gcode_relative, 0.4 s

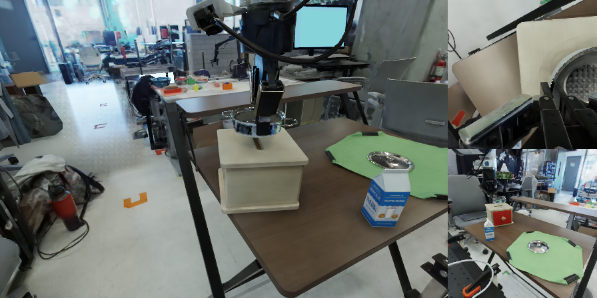R 579 274 161, 0 0 -100, 94 -34 0, 8. Camera 270 452 300, 84 -30 -46, -35 -94 -2

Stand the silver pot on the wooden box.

G91 G1 X-1.5 Y1.0 Z-17.0 A0.0 B0.0 C0.0 S0.2
